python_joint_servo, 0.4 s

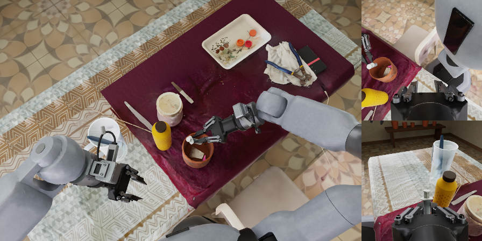R joints -82 -41 27 114 83 19 -48, 376 -146 192, 11 79 -61, 99 -8 7, 15. L joints 98 37 -96 -117 -63 25 79, 246 58 318, -24 -41 -88, -84 54 -2, 39. Camera 99 -5 1158, 35 -12 -93, -32 -95 0
right.servo_j([-1.436, -0.722, 0.479, 1.991, 1.444, 0.325, -0.842])
right.gripper.move(0.015)
left.servo_j([1.702, 0.639, -1.669, -2.047, -1.106, 0.430, 1.374])
left.gripper.move(0.039)

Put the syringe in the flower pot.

right.servo_j([-1.513, -0.714, 0.490, 1.990, 1.397, 0.357, -0.784])
right.gripper.move(0.000)
left.gripper.move(0.038)
